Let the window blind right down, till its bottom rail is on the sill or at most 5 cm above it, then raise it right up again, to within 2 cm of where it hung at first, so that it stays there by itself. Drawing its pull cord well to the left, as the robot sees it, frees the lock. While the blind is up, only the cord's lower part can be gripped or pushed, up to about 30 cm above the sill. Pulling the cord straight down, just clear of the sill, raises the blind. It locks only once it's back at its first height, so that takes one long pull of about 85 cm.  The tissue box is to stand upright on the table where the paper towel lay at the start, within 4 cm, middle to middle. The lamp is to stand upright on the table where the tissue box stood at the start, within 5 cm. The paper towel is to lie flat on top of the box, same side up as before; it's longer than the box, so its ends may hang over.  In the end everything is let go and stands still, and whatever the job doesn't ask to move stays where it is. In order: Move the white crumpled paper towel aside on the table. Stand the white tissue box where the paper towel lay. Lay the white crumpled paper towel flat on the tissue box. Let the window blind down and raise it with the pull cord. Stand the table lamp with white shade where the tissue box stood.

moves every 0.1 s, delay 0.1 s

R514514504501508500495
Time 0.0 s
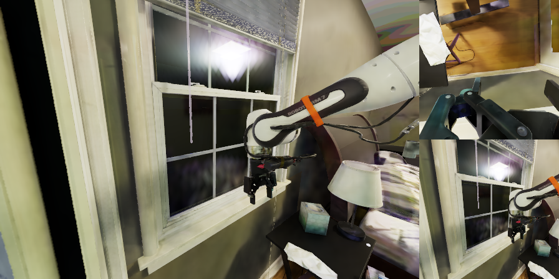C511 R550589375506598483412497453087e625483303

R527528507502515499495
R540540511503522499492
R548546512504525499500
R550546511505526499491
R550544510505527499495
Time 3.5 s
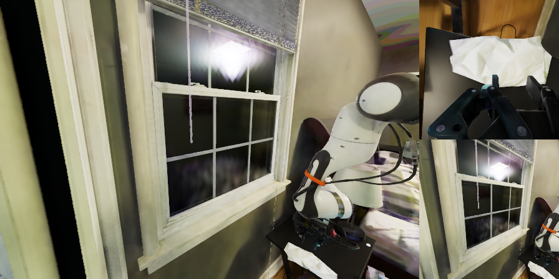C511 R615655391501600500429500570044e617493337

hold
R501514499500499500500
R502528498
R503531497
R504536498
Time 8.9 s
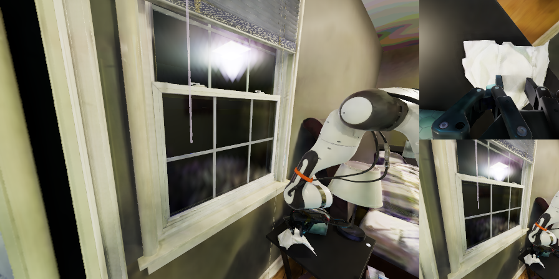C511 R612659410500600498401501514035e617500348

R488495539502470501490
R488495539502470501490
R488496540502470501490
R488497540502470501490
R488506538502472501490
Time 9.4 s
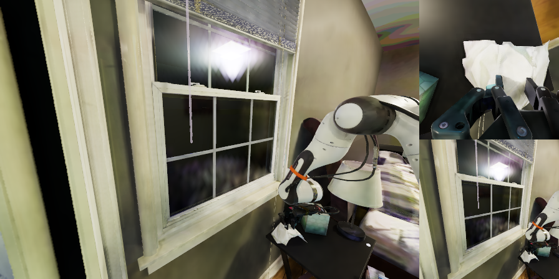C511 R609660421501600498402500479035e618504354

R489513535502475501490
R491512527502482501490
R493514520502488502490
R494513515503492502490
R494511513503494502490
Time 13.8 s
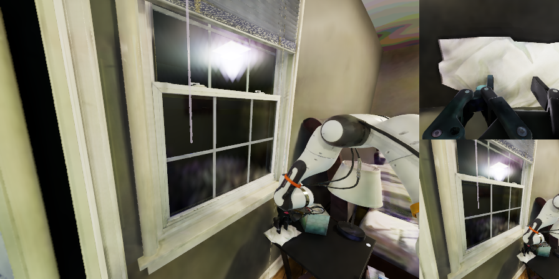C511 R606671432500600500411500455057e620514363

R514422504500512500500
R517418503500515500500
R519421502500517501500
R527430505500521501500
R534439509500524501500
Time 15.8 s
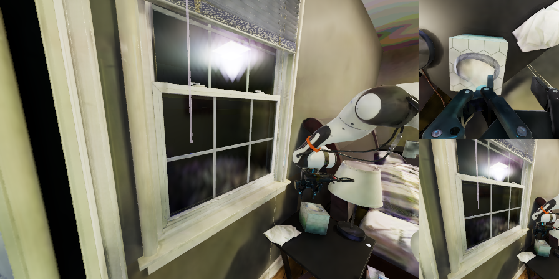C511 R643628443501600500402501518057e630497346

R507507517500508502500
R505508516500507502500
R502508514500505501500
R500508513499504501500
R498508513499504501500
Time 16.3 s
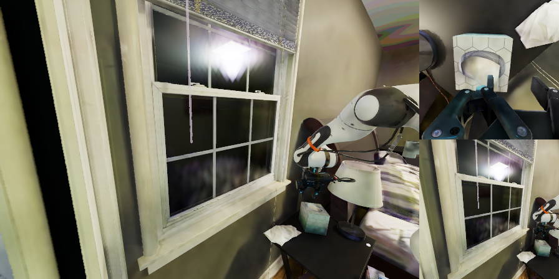C511 R646628445501600500403501522057e630498347

R498507513500504501500
R498507513500504501500
R498507511
R498505508
R499503505
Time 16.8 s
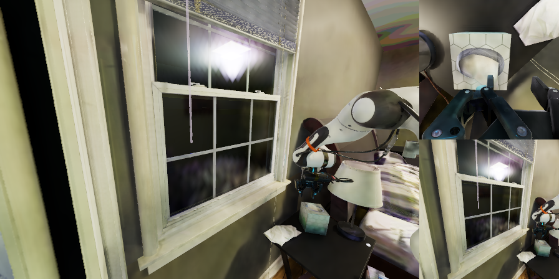C511 R645630447500600500403500525057e630499349

R499500502
hold
R500498498
R500498498
R500498498
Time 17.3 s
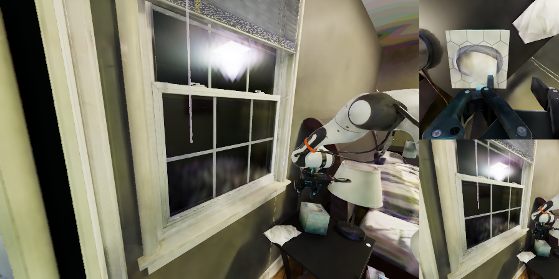C511 R645631448500600500403500526057e630501351

R500498498
R500498498
R500498498
R500498498
R500498498
R501512495500498500500
R502526491500497500500
R503537491500496500500
R503542494501496500500
R503536498502496500500
R502532502502497500500
R502527503502497501500
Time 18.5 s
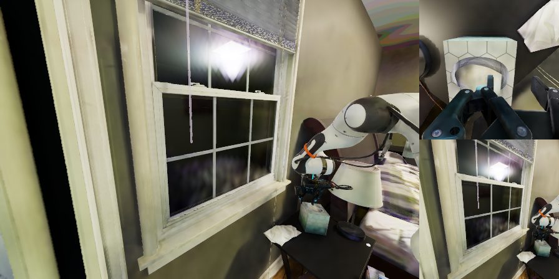C511 R646641445501600498403501525057e630503354

R501524504502497501500
R501518505502497501500
R500517505503498501500
R500516506503498501500
R500517506502498501500
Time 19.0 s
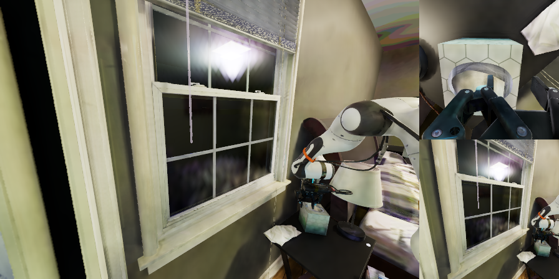C511 R646646444501600498403501525057e630505356

R500518505502497501500
R499518506502497501500
R499517506502498501500
R499514507502498501500
R499511507502498501500
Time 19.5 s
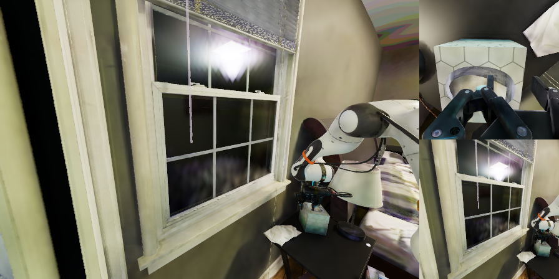C511 R646649444501600498403501525057e630507358

R499509508503498501460
R499508508503498501460
R499508508503498501460
R499508507502498501460
R499507505501498501464
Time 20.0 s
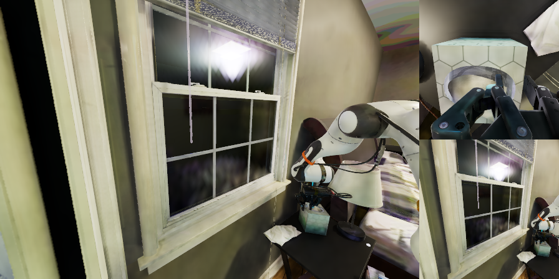C511 R646650444501600499403501524031e630507358

R500505504501498501474
R500503504501499500483
R501501502500500500491
R501501502500500500492
R501501502500500500492
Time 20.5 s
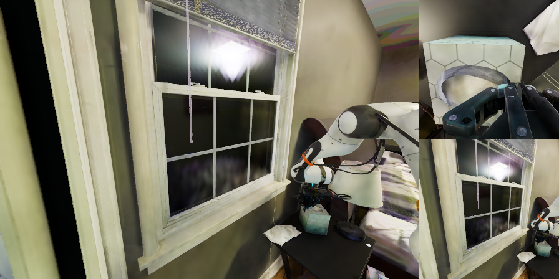C511 R646651445500600500403500523007e631508359

R501501501500500500493
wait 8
R500484500
R500467499
R493457488500496500493
R485449473499492500493
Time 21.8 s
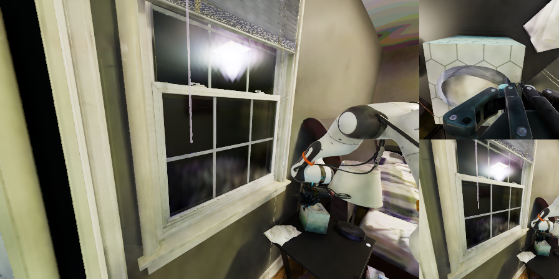C511 R646650447500600501403500522007e631507358

R478455458499489500493
R472465445499487499493
R471475441498487499493
R472481439499486498493
R474483441500486498493
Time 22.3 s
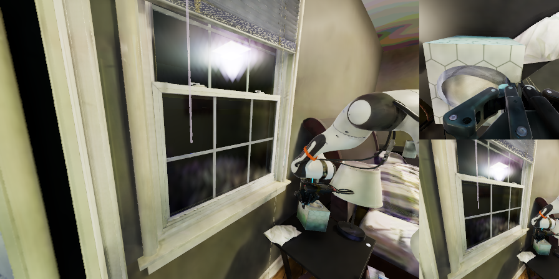C511 R638642438498600500401498510007e629500350

R476484444501486498493
R476483444501486498493
R476483444501485498493
R477482446502486498493
R477482446502486498493
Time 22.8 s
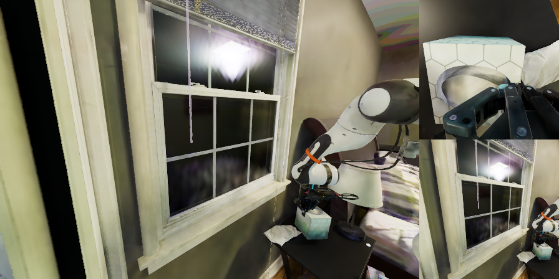C511 R628642421498600498400498493007e627494340

R477483445502486498493
R478483447502486498493
R477484446502486498493
R477484445502485498493
R478484447502486499493
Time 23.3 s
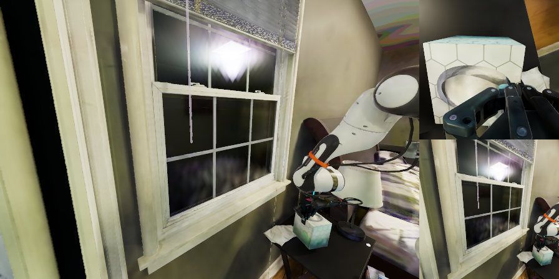C511 R619641408499600498402498479007e625490332

R479487447502486499493
R479489447503485499493
R481490452503487499493
R487497461502490499493
R492503470502493499493
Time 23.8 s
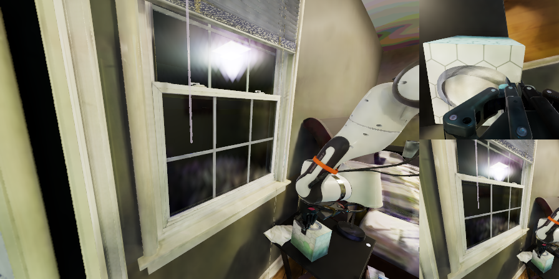C511 R610642393499600498407499463007e623487324

R498509480502496499493
R500512486502497499493
R501512490
R501511491
R500509492
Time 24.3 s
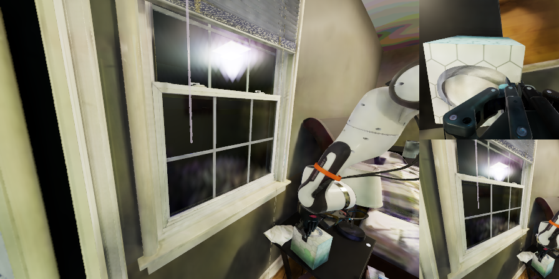C511 R609647389499600499408499460007e622488327

R500507493
R500506494
R499505495
R499505495
R499503496
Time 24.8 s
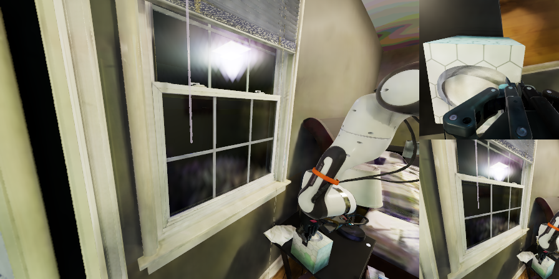C511 R609651388500600499408499460007e621489331

R499500496
R500499496
R500498496
R500498496
R500498496501499499540
R500498496501499499540
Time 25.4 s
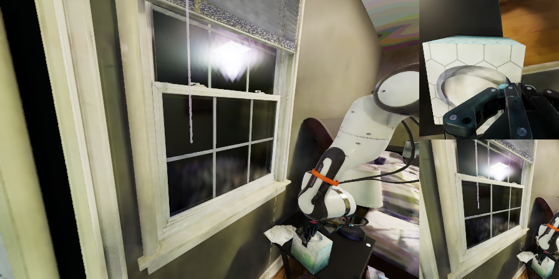C511 R609651388500600500409500459008e621490332

R500498496501500500540
R501498495500501500531
R502498496500501500522
R501498497500501500513
R501497499500501500505
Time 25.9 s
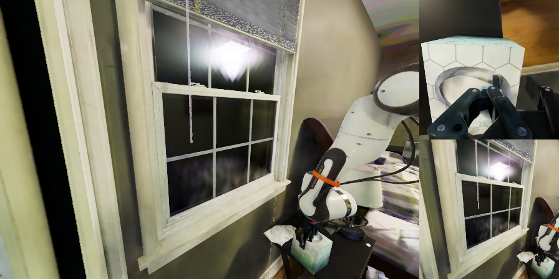C511 R609652387500600500409500458046e621490332

R501497500
R501497500
R500497500
R500497500
R500498499
hold
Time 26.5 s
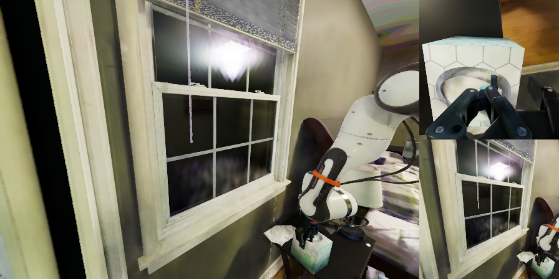C511 R609651387500600500409500458048e621489331

hold
hold
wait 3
R500482500
R500464500
R499449505
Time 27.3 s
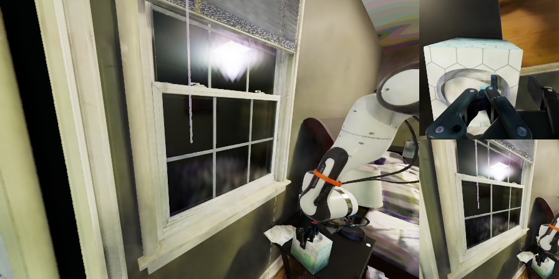C511 R609650387500600499409500458048e621489328

R499439508
R498450521
R498465534
R497479544
R498493537
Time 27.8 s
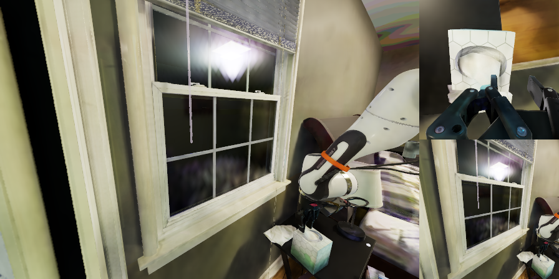C511 R608632392500600501409500459048e625484312

R498501541
R498508546
R498510553
R499512547
R499514549
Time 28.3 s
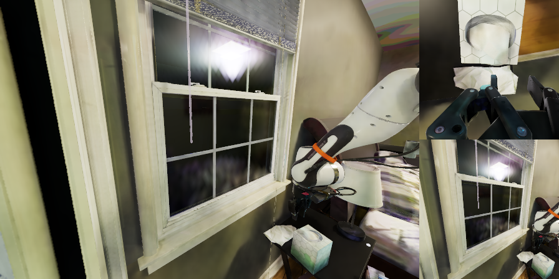C511 R607628406499600502408500460048e624485319

R499516551
R499517556
R500517547498498499500
R500529543498498499496
R501540539498497499500
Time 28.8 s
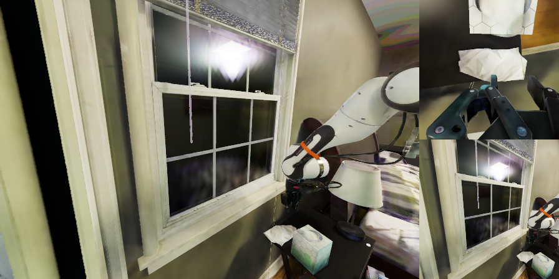C511 R606629419499600501408500461048e622489330

R501547537498497499500
R501542531499497499500
R501542525500497499500
R501540519501497500500
R501538515501497500500
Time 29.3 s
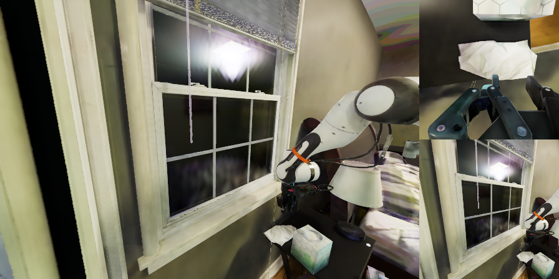C511 R605639426500600499408500461044e620495342

R501535513501497500500
R501531512501497500500
R501527512501497500500
R501525512501497500500
R501524511501497500500
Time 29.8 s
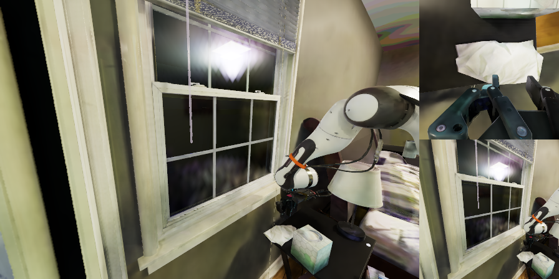C511 R605647427500600499408500461044e619499347

R501524511501497500500
R501524510501497500500
R501522510501497500500
R501519510501497500500
R500516510501497500500
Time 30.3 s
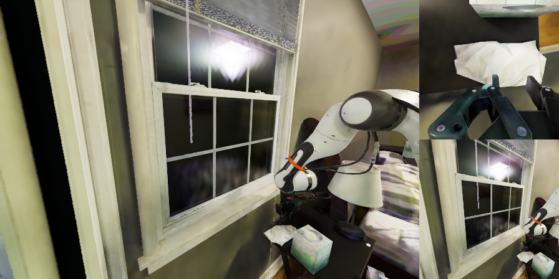C511 R606650427500600499408500461044e619500350

R500514510502497500500
R500514510502497500500
R501513508501497500500
R501510505
R501505503
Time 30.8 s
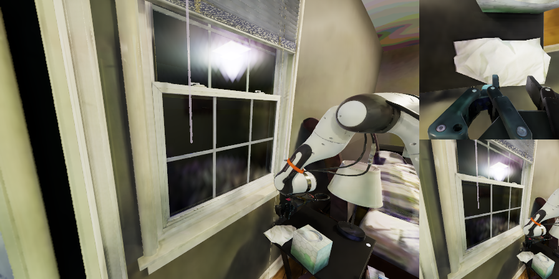C511 R606654429500600500409500459044e618502352

R501501502
R500498500
R499497499
R499497498
R499497498
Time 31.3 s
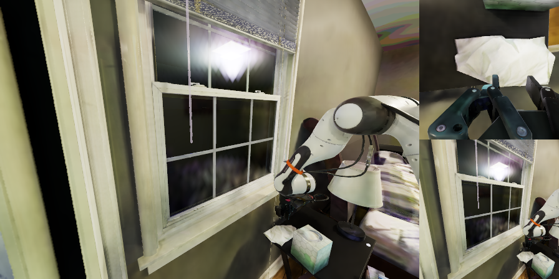C511 R606654430500600500409500458044e618504353

R499497498
R499497498
R499497498
R499497498
R499497498
R500498498
R500498497
R501499497
R501500496
R501500496
R500500497
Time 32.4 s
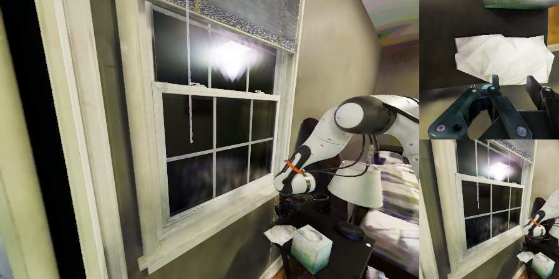C511 R606654431500600500409500458044e618503353

R500500498
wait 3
R499515500
R499529500
R498533500
R498539503
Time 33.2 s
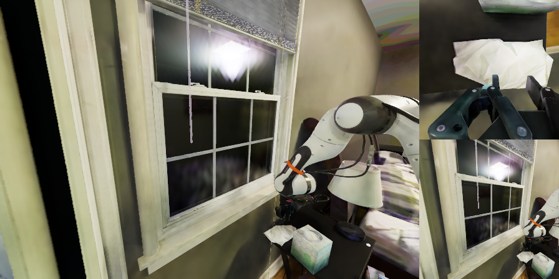C511 R606656429500600499409500458044e618504354

R497540506
R497538509
R497534511
R497530513
R497526513
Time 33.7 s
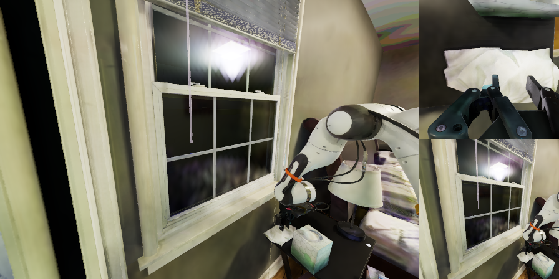C511 R606667427501600498409500458044e617510359

R497524513
R497519512
R497519512
R497519512
R497520511
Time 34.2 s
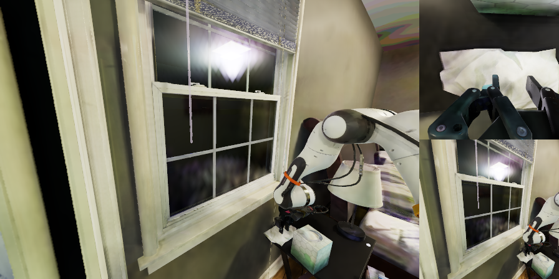C511 R606670427500600498409500458044e617513362

R498520511
R498517511
R498515511
R498513511502501501460
R498512511502501501460
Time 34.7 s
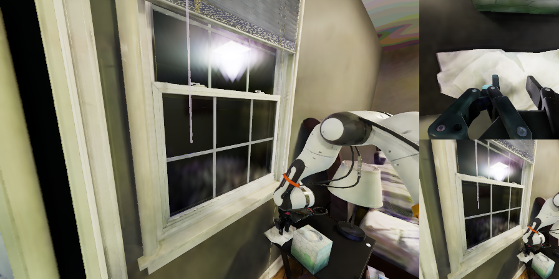C511 R606672427500600498409500458043e617514363

R498511510502501501460
R498511510502500500468
R498511508501500500477
R499508506501500500484
R499505504501500500484
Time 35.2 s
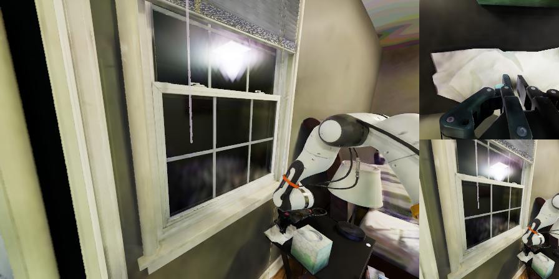C511 R605675429500600500409500458015e617516365

R499502502500500500484
hold
hold
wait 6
R500480499
R500459499
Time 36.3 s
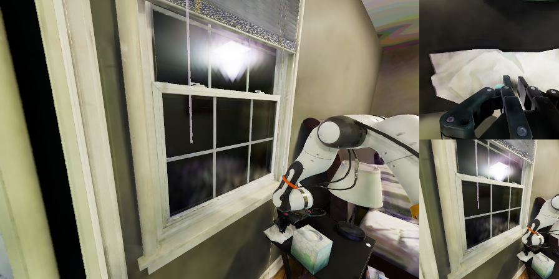C511 R605675430500600500409500458015e617516365

R500439498
R501421497
R503412493
R504431488
R506433483
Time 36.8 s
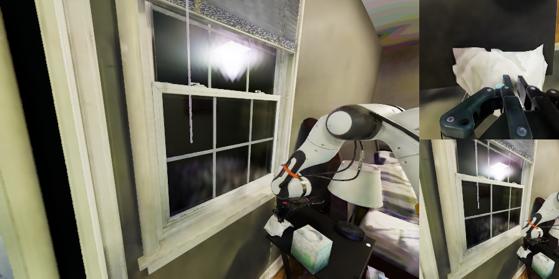C511 R604658434500600500409500458015e618508358

R506434481
R506427482
R507420484
R507417484
R510422475
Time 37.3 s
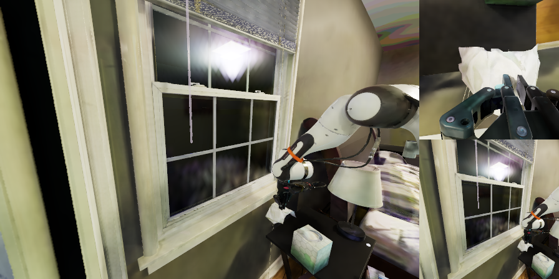C511 R603636434500600500409500458015e620497344

R514428467
R519449454
R523466444
R520481449
R521489446
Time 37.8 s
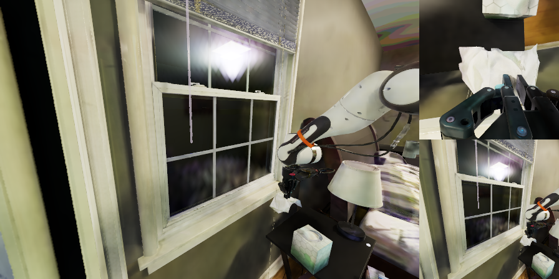C511 R606617427500600499409500458015e623488328

R521491446
R519491455
R520490453
R521490451503500501490
R519491458503500501490
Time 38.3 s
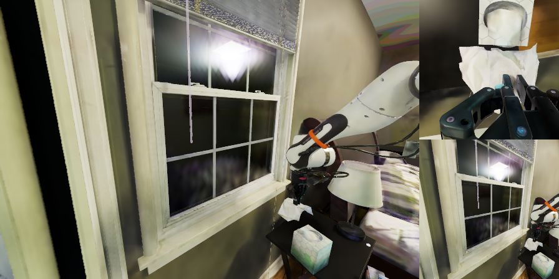C511 R611617413500600497409499459015e625485317

R520494454504500501490
R521497452504499500490
R518498459503499500490
R517509463503499500490
R517520468504499500490
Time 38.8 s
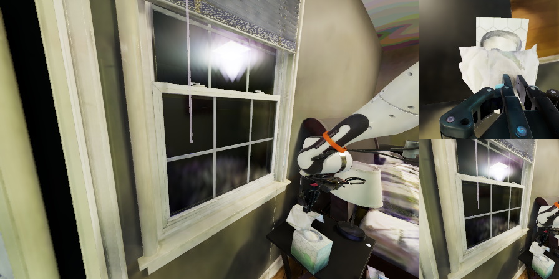C511 R615618399500600497409499459015e627483307

R515519475503499500490
R513527481
R510530489
R508529493
R507529494
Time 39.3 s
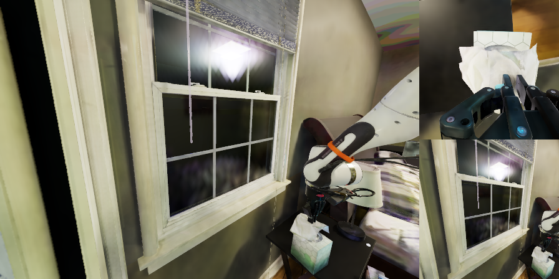C511 R617627394500600499409499459015e627483308

R506526495
R506522496
R505518496
R504513496
R504510496
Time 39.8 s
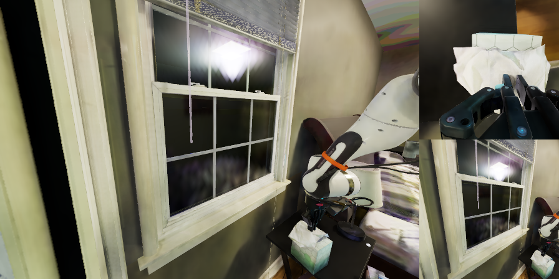C511 R618636394501600499409500459015e626485318

R504508496
R503507496
R503507496
R503507497
R503505497
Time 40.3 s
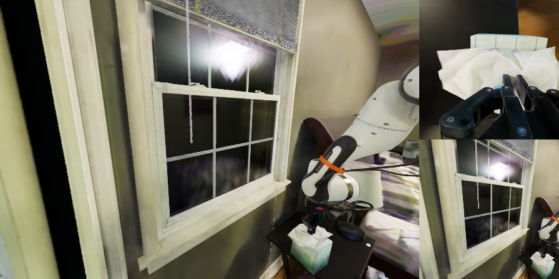C511 R618640394500600499409500459015e625486322

R503502497
R503499497
R503497497
R503497498
R503497497502500500522
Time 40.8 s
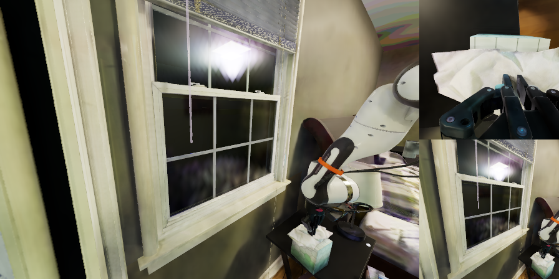C511 R618642394500600499409500459015e625487324

R502497496501500500522
R501497495501500500522
R500497496501500500514
R500496497501500500505
R500496498
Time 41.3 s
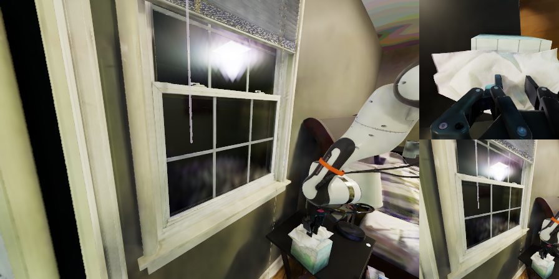C511 R619642393500600500409500459037e625486324

R500497499
hold
hold
hold
hold
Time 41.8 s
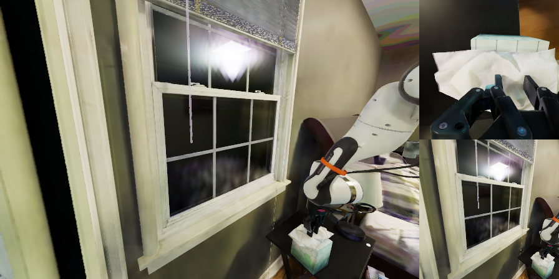C511 R619641393500600501409500459037e626485320

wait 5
R500481501499501500505
R500462502498503501505
R497453506497510503506
R495450511496518505500
R493459512495523506500
R491470512494525507500
